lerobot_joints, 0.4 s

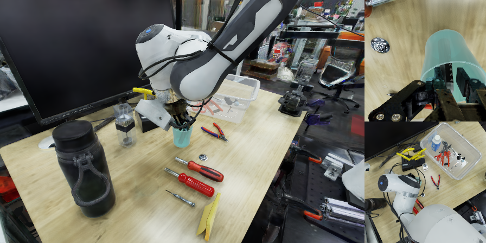R joints 33 30 -14 -110 -14 128 130, 560 128 64, -8 -37 -93, 98 -21 0, 25. Camera 293 569 434, 44 -71 -55, -83 -55 5
{"j1.pos": 32.9, "j2.pos": 30.3, "j3.pos": -14.3, "j4.pos": -110.0, "j5.pos": -14.3, "j6.pos": 127.7, "j7.pos": 130.4, "grip.pos": 29}

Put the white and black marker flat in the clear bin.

{"j1.pos": 32.8, "j2.pos": 30.1, "j3.pos": -14.2, "j4.pos": -110.1, "j5.pos": -14.5, "j6.pos": 127.6, "j7.pos": 130.4, "grip.pos": 26}
